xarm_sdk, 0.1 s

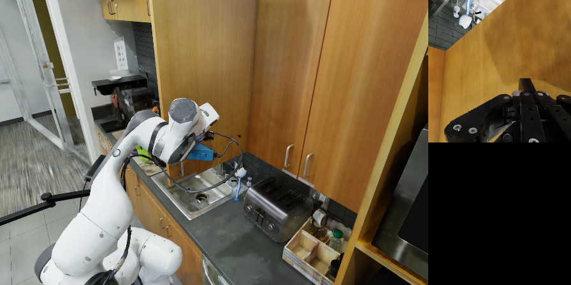R 287 79 660, 54 57 -62, -69 73 7, 0. Camera -208 -630 1096, 55 69 -46, 78 -62 0
arm.set_servo_cartesian([287.1, 79.2, 660.1, 173.5, 51.3, -141.7])
arm.set_gripper_position(1)

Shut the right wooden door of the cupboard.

arm.set_servo_cartesian([291.1, 103.9, 664.8, 173.5, 51.8, -138.1])
arm.set_gripper_position(0)
